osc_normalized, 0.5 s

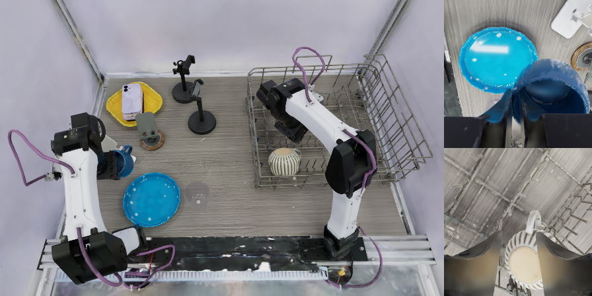R 337 -200 151, 23 -52 -82, -79 -60 16, 42. L 181 356 194, 9 22 -97, 99 12 11, 7. Camera -173 32 968, 50 1 -87, -1 -100 -1

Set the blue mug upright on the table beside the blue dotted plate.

[0.004, 0.008, -0.004, 0.003, -0.007, 0.001, 0.04, -0.163, 0.310, -0.269, 0.223, 0.284, 0.351, 1.00]
